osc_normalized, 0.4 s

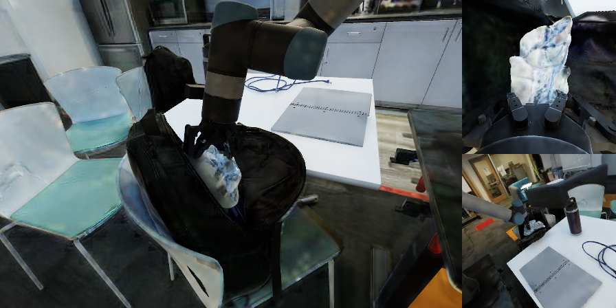R 615 207 67, 15 27 -95, -47 -82 -31, 66. Camera 381 532 369, 40 -71 -57, -89 -44 -8

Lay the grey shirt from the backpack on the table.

[-0.024, -0.041, 0.126, 0.011, -0.001, 0.000, 0.36]
